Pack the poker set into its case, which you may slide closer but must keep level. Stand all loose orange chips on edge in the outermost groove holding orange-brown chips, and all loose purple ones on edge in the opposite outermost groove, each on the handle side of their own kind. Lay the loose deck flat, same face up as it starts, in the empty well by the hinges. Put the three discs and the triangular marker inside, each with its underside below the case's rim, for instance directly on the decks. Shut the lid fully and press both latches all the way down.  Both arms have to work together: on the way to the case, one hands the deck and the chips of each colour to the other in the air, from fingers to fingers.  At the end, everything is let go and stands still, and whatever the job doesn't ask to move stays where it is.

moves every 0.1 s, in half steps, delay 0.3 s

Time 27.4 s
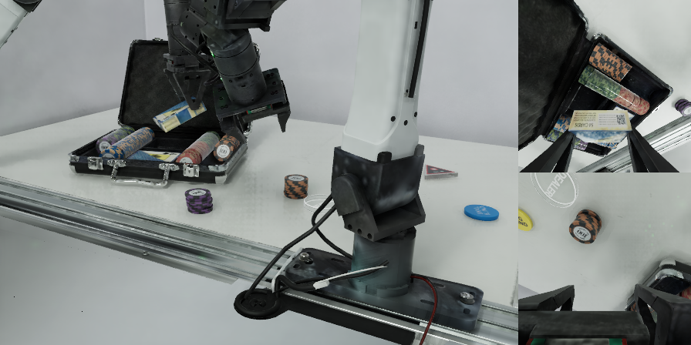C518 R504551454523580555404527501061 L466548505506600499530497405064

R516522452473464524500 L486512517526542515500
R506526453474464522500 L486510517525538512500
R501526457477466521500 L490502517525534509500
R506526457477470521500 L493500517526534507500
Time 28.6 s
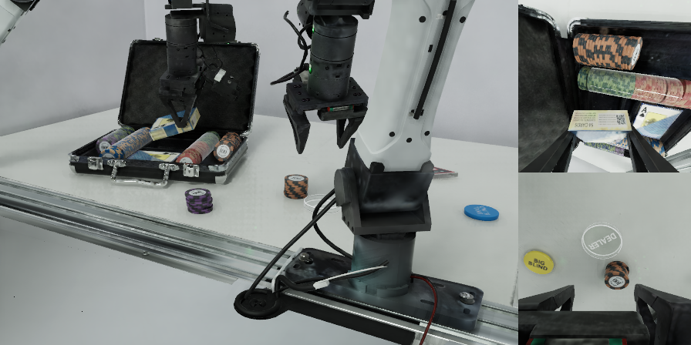C518 R524553441498594534403506477061 L463556509498598522483521404064

R473530508499492513500 L498492508510506499500
R475522509499492513500 L496488507510506499500
R474518506499492513500 L496482507508506498500
R475518504499492513500 L494482506508506498500
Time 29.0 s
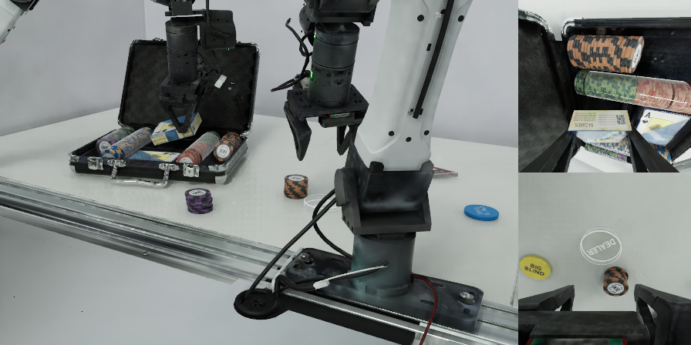C518 R524555441497594534403506476061 L464558509498597523481522404064

R475516504499492513500 L493482505509506500500
R475516504499492513500 L493480505509504500500
R477514503500494512500 L496480507508504498500
R483510502500496509500 L495484504505502498500
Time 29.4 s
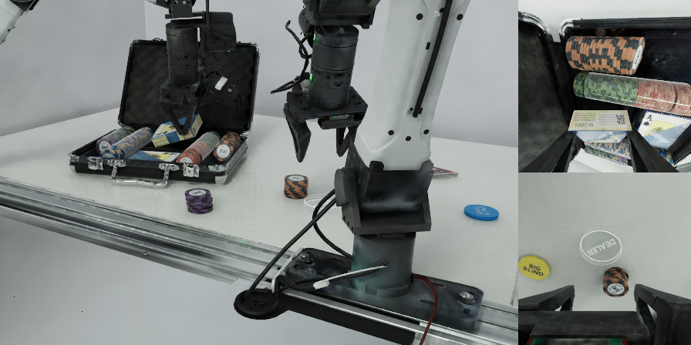C518 R524556442496594534403505475061 L464559509499597524481523405064

R488504500501498507500 L496494503
R493500501
L500508500
L500508500
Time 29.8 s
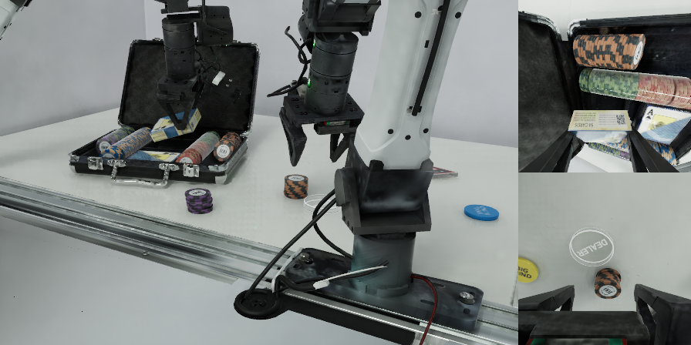C518 R521558442491594533404501473061 L464555510501596527480526406064

L501508498
L501508498
L501508498
L500508500
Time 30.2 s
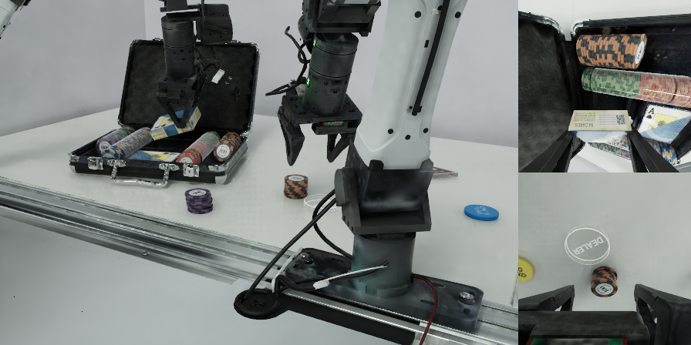C518 R520558442490594534404499473061 L463555510501596527479527406064

L500508500
L500508500
L500506500
L500506500
L500506500
L500506500
L500506500
L500506500
L500506500
L500504500
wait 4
R500504504 L500504500
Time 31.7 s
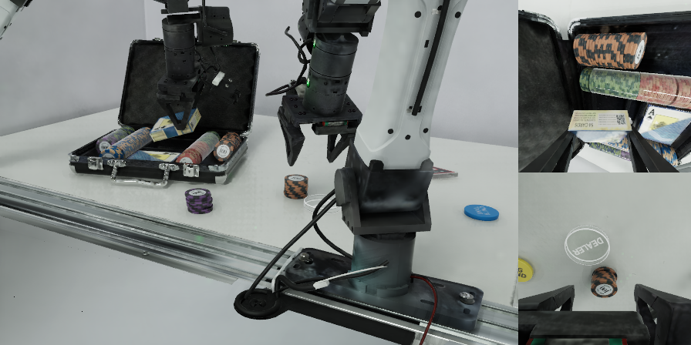C518 R520558442490594533404499473061 L463556510500596527479527406064

R497510510 L500508500
R494520522 L501518498499502497500
R490532534 L498530499498502495500
R489540544 L494534494
R487538552 L497524494497502494500
R485534556509500500500 L501502489496502491500
R483532559511500501500 L502492485494502490500
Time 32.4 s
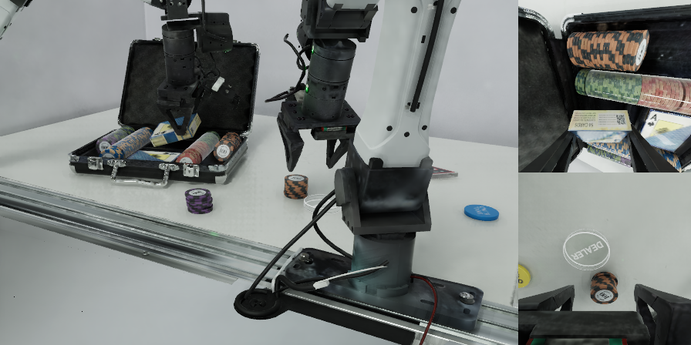C518 R520563444490595530404499473061 L462561509499596527479526406064

R482530561511500501500 L496488486489502491500
R482528561511500501500 L490488490484502496500
R481524558512500500500 L485488494479502497500
R482516561513500501500 L482490495470502499500
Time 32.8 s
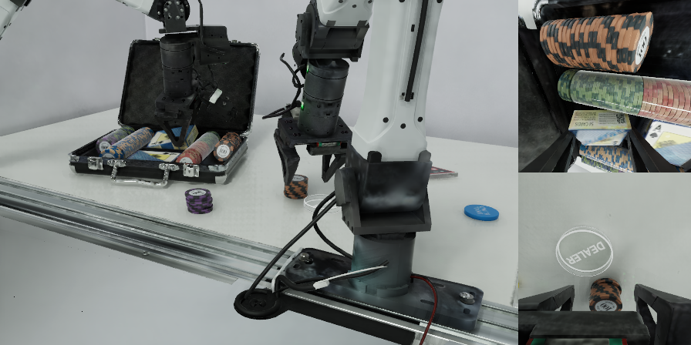C518 R519569448491595528404499473061 L462564509500596526479526406064

R483510559515500502500 L480492495468502500500
R484508553515502502500 L476492498466502504500
R485506547515502502500 L476492498468502505500
R487506539512500502500 L475494500468504507500
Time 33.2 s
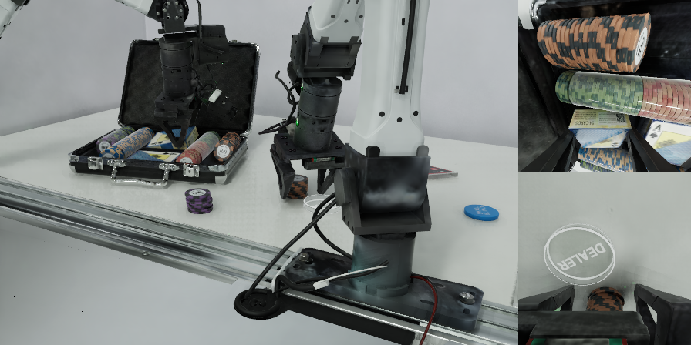C518 R518576451491596527404499472061 L462565509501598519479519404064

R491508529509500500500 L477506501475504507500
R491512520 L477516501482504508500
R492512514 L478516499488502509500
R492512509 L477520501490502510500
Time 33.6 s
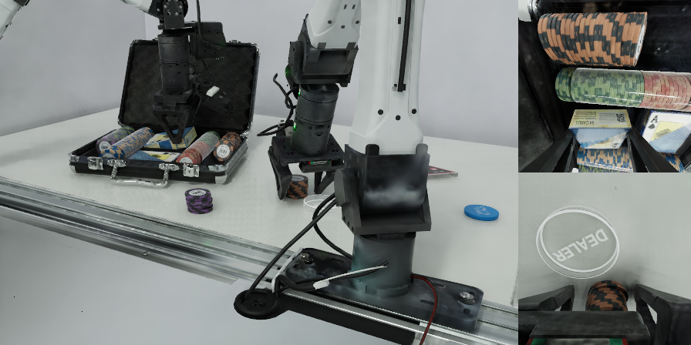C518 R518577455491594532404500473061 L461565510503600508479508403064

R493512508 L478524502492502509500
R494512506 L477526503492500509500
R496514500496500500500 L476528505494500510500
R497518494494500499500 L476530505494500510500
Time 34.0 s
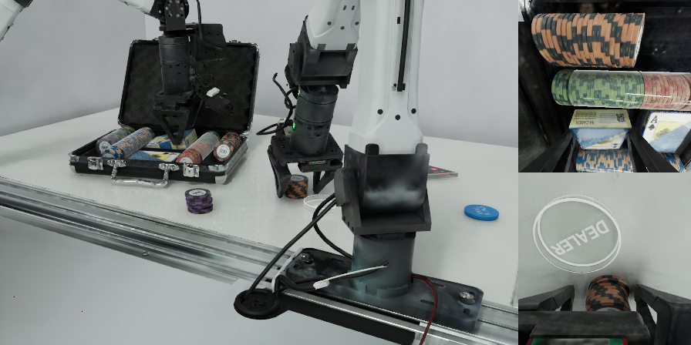C518 R517577456490594534404500473061 L461566510503600504478505403064

R498518492494500499500 L476530505494500510500
R498518492494500499495 L476528505494500510500
R498518492494500499495 L476524505494500510500
R498518492494500499495 L475522504494500510500
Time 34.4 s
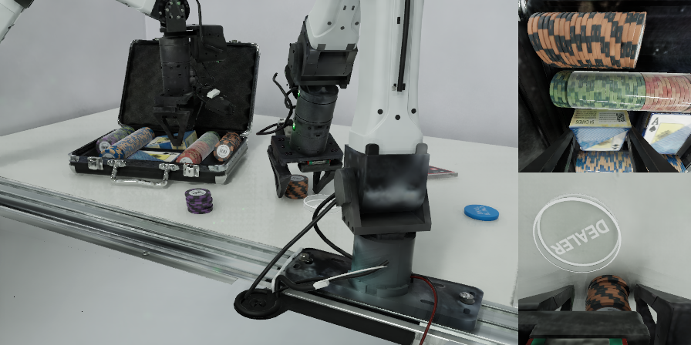C518 R517577457490594534404500473061 L461567510503600504478505403064

R498518492494500499495 L475522504495500509500
R496518491494500499495 L475520504495500509500
R497518489492500498495 L475520504495500509500
R497518489492500498495 L476516502495500509500
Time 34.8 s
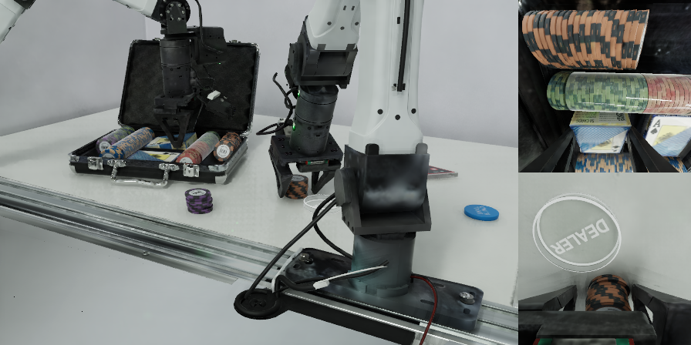C518 R517577457490594534404500473055 L462567510503600504478504403064

R498518487492500498495 L477512501497502510500
R500518488492500498495 L477510501499502511500
R500518488492500498495 L477508501500500512500
R500518488492500498495 L477508501500500512500
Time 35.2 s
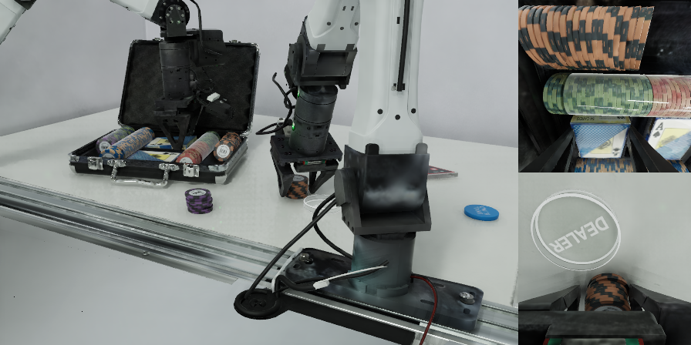C518 R517577457490593534404500473047 L462569510504600501478502402064

R501518487492500498495 L477506501500500512500
R501518487492500498495 L477506501500500512500
R501518487492500498495 L477506501500500512500
R502518485492500498495 L477506501500500512500
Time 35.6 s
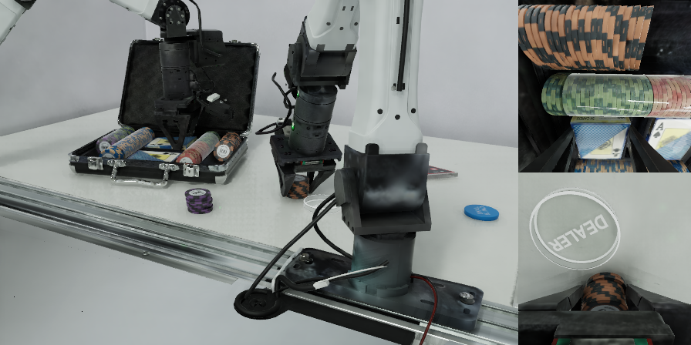C518 R517577457490593535404500472041 L462569510504600501478502402064

R502518485492500498495 L477506501500500512500
R502518485492500498495 L477506501500500512500
R502518485492500498508 L477506501500500512500
R502518485492500498500 L477506501500500512500
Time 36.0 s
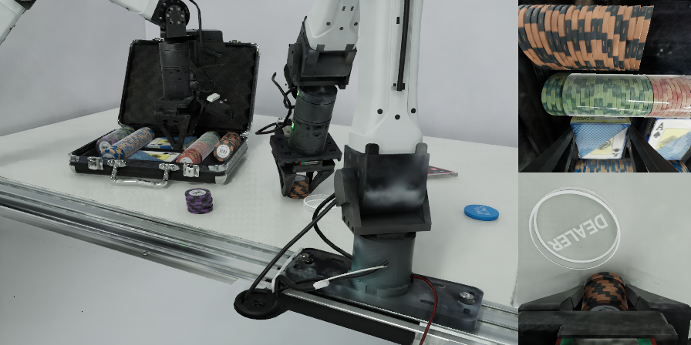C518 R517577457490593535404500472040 L462569510504600501478502402064

R502518485492500498500 L477506501500500512500
R502518485492500498500 L477506501500500512500
R502518485492500498500 L477506501500500512500
R502518485492500498500 L477506501500500512500
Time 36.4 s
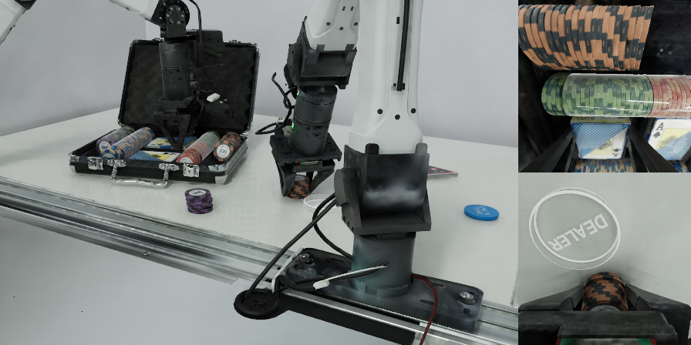C518 R517577457490593535404500472040 L462569510504600501478502402064

R502518485492500498500 L477506501500500512500
R502518485492500498500 L477506501500500512500
R502518485490500497490 L486504501502500505490
R502518485492500498490 L493502501500500500490
R502518485492500498490 L493502501500500500514
R502518485492500498490 L493502501500500500511
R502518485492500498490 L493502501502500501509
R502518485492500498490 L497502494
R502518485492500498490 L498502492
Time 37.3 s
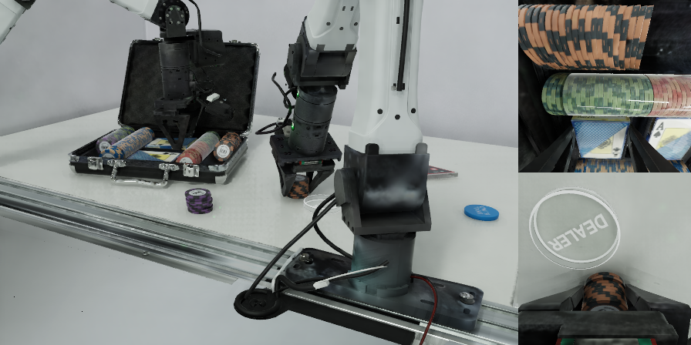C518 R517577457490593535404500472040 L461569511505600500478501402070

R502518485490500497490 L498502492
R499510490494500499490 L498498492
R498502495498500499490 L499494493
R498496495 L499480493
R498488495 L499466493
R498476495 L499450493
R498466495 L516434495502500492500
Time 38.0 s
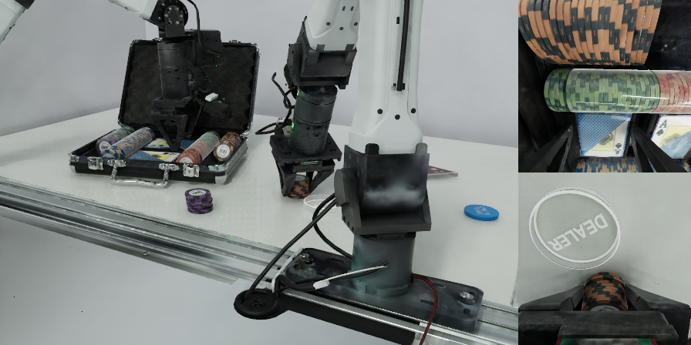C518 R517577457490593535404500472040 L460569511504600500478501402075

R498452495 L531424497503500486500
R498438499 L542416498504498481500
R490432501504496500490 L548420476491494475500
R481426510511490501490 L552424451475490470500
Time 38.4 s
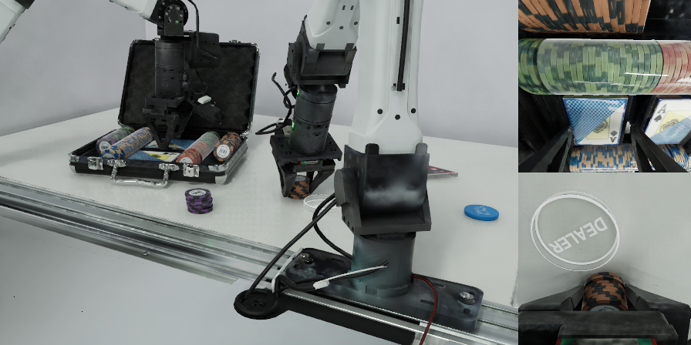C518 R517577455490594531404499472040 L455567510495600499478498403075

R466414504514478503490 L556428428462486465491
R453404494516468504490 L565420413454482460491
R443394487516460504490 L572414405450478458494
R436390483516456504490 L572408400447478456500
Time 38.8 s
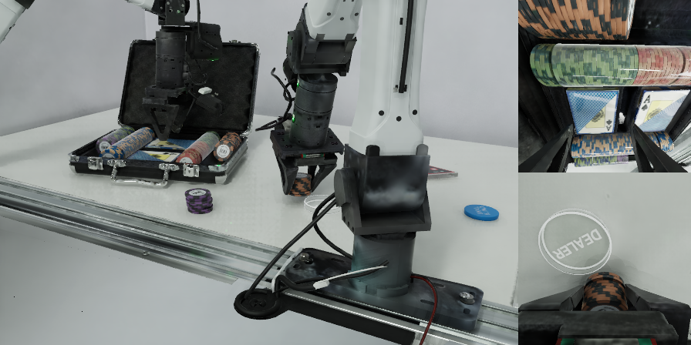C518 R517574452491596527404499471040 L455564508495600494479493403073

R437392478513454505490 L572402396447478456500
R438398472510454506490 L571400393445478455500
R449412476510460506490 L573402394445478455500
R457424483509468508490 L575404391443478454500
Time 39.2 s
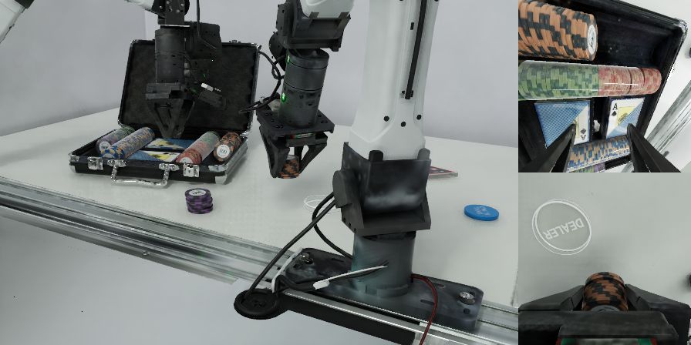C518 R510562448486595527411500454040 L458562497504595469488470405066

R469440494509478508490 L580404391443480454500
R477450503511486509490 L583402393443480454500
R481454510514490508490 L577404420457486458500
R481454514514492508490 L578404422456484457500
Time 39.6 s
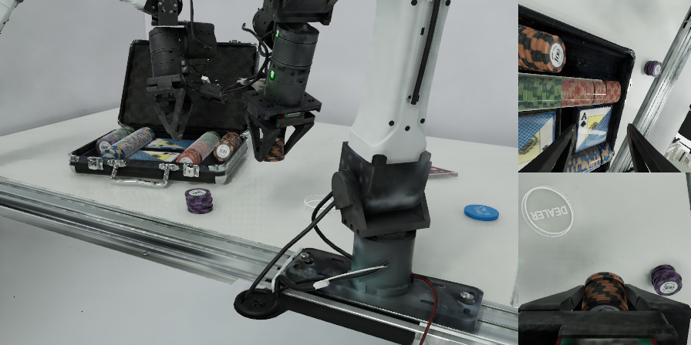C518 R505556443483596523419499441040 L461559485515585450497450414066

R481454517516492509490 L578402422453484457500
R481454517516492509490 L579402416446482458500
R483458518516494509490 L586398413443482459500
R486470513509496508490 L579398429456488459500
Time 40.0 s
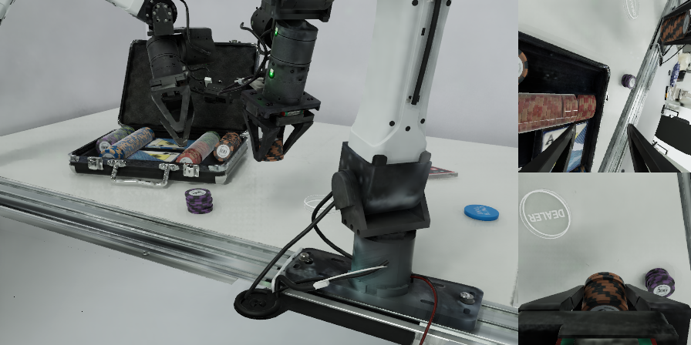C518 R505556442483596521420499440040 L465558478524575439502436423066

R492488507504498505490 L578402431455490461500
R496500503 L578404431453490462500
R500504500 L583406430445488462500
R502506501 L586404429443486463500
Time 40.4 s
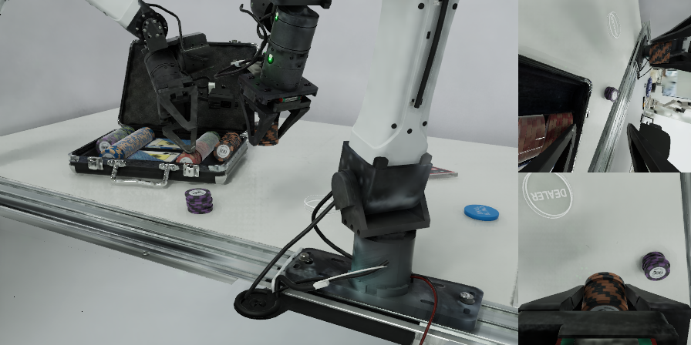C518 R503550444479594527422500438040 L471557470536560429507422437066

R502506501 L589400431441486462500
R502506501 L588406433440488464500
R502506501 L584414432438490467500
R502506501 L579416432435490468500
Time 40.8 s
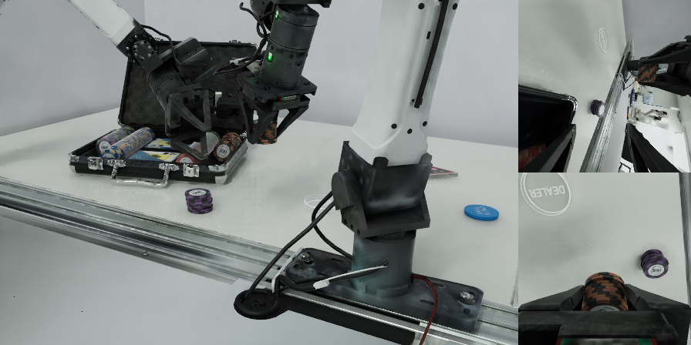C518 R502550444478594527422500438040 L478557464548544425511411455066

R502504501 L569414433440490468500
R502504501 L560414435444492469500
R502504501 L546408443459496468500
R502504501 L531416449473500471500
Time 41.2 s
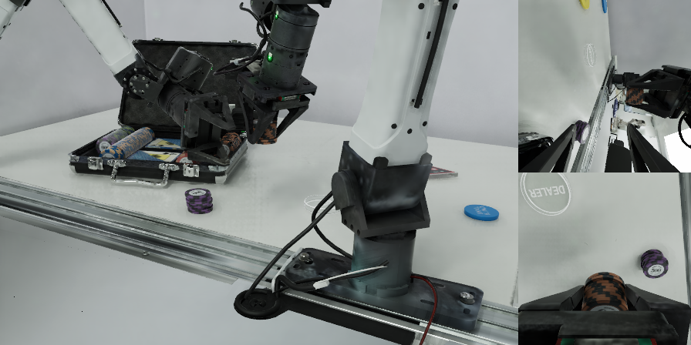C518 R502550444478594527422500438040 L489558459560523423512403481066

R502504501 L527426448482502479500
R502504501 L530430446487504481500
R503506499 L533432441493506480500
R503504499 L533432441494508478500
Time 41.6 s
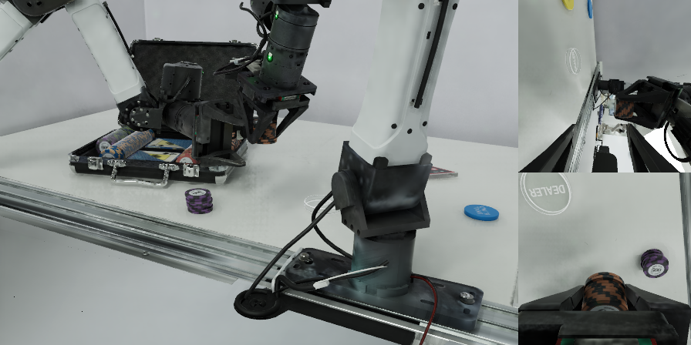C518 R502550445478593528422500438040 L493555455565509424507400495065

R501504498 L530432446496506479500
R501504498 L528432454496506479500
R501504498 L526432457496506479500
R501504498 L523428460497506477500
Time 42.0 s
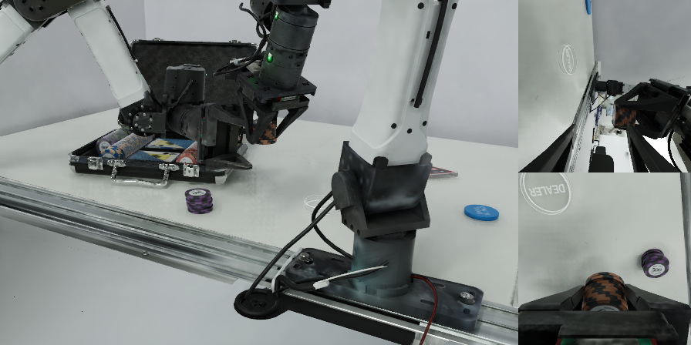C518 R502550445478594528422500438040 L497555450565507424508400498065

L523426458498506476500
L522422453498506476500
L523422446498508476500
R501498503 L519422446498510476500
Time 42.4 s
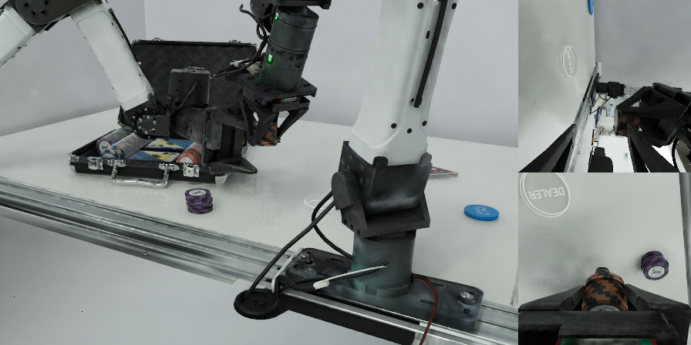C518 R502551444478594527422499438040 L498556450565508425509400498065

R500496504 L513422448496512475500
R499496506 L509424448496512475500
R497496505 L506424448497514473500
R497496505 L506422448497514473500
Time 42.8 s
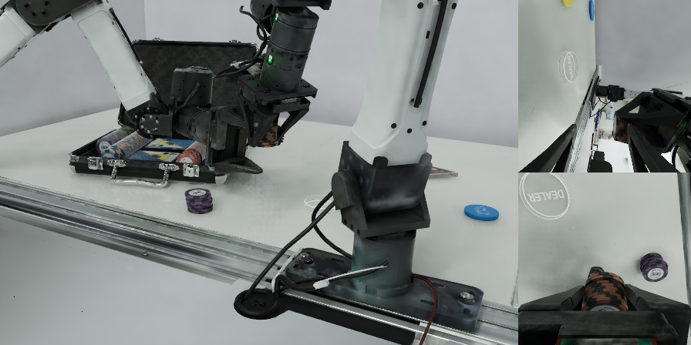C518 R502551444478594526422499438040 L501556450567508427510401498065

R500496504 L506422448497514473500
R499496506 L502426451499514474500
R500496509 L497436457499512477500
R496494511506500501490 L493450468500510479500
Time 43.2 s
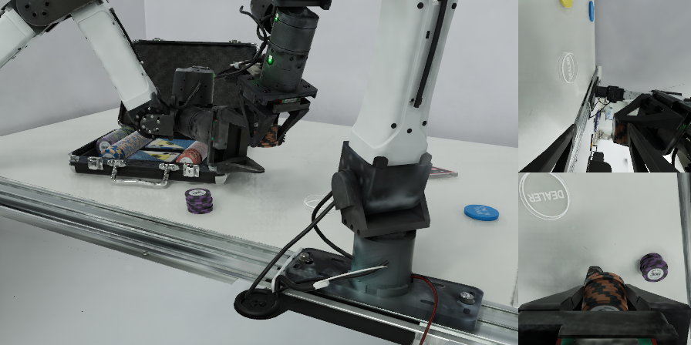C518 R502551443478594525422499438040 L502554449568507427509400499065

R493492517508498502490 L495452476500508479500
R492490518510498503490 L496454482502508480500
R492490518510498503490 L496454482502508480500
R492490518510498503490 L492454486502508480500
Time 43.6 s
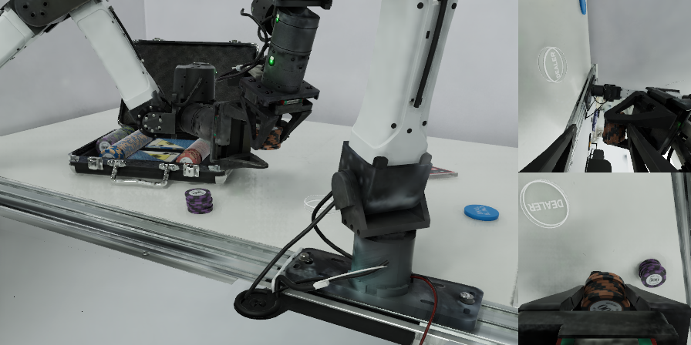C518 R503552442480595523421498438040 L502552446566505425508400500065

R492490518510498503490 L488456493502508480500
R492490518510498503490 L476456505502508480500
R492490518510498503490 L466456520502508480500
R492490518510498503490 L455458532502508480500
L455472560501498489500
R504502489495500497490 L458478575501494494500
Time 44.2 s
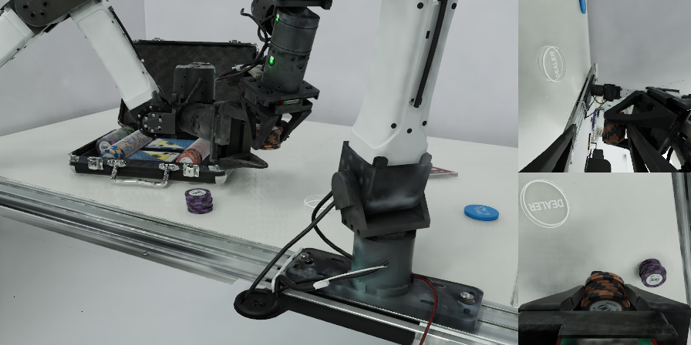C518 R502551445478594527421500438039 L501550444563503422504400500065

R509504489494500494490 L459480578503496495500
R509504489494500494490 L471480568502494497500
R507504488493500496490 L485480560502490497500
R504504489495500497490 L493482553502488497500
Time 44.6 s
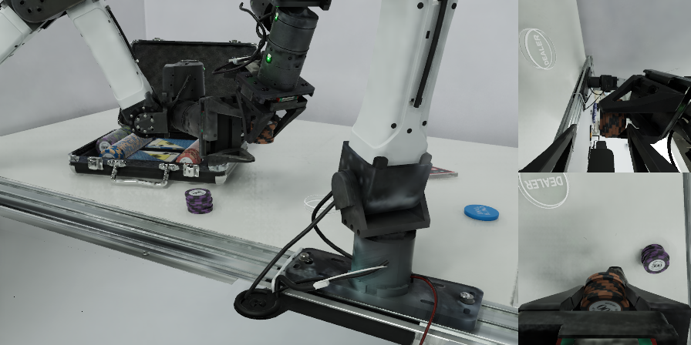C518 R501550446476593529422499437039 L495549446560501420501400500065

R503502490 L495486550501488498500
R501500494 L503488543501488498500
L509488537501486498500
L520488522501488498500
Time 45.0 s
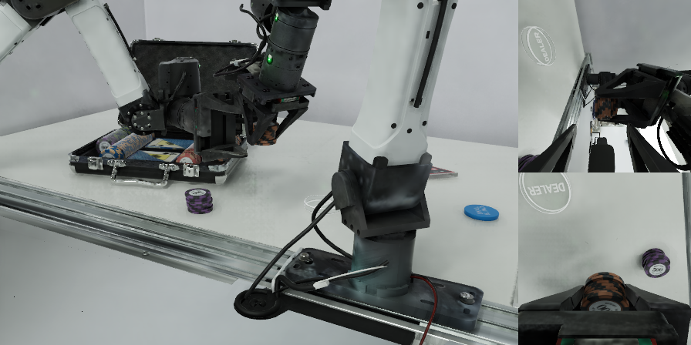C518 R502551445478594528422500438039 L493548447559500419499400500065

L527488508501488498500
R497498501 L534488501501488498500
R498496503 L540490495500488500500
R499496502 L535498499501488503500
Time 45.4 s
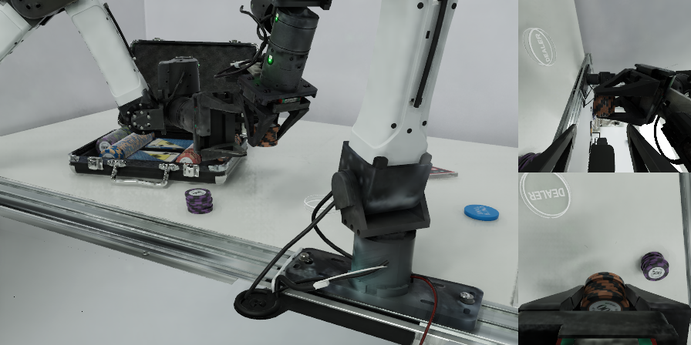C518 R502551444478594527422499438039 L493548448559500419499400499065

R499496502 L532508504500486504500
R499498502 L532518513501486507500
R498496503 L532518513501486507500
R497496505 L532520509501486507500
